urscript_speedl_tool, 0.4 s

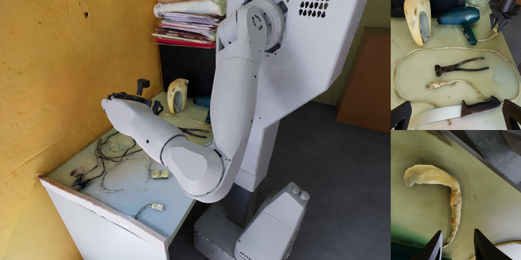R 200 718 1166, -16 99 -2, 17 0 -99, 31. L -179 489 867, 43 47 77, 88 -1 -48, 89. Camera 770, 0 57 82, 100 0 0

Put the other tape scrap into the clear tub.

speedl(in_tool([0.015, 0.005, 0.068, -0.02, 0.02, 0.00]), a=5) # right
rq_move(173) # right
speedl(in_tool([0.000, 0.000, 0.000, 0.00, 0.00, 0.00]), a=5) # left
rq_move(3) # left
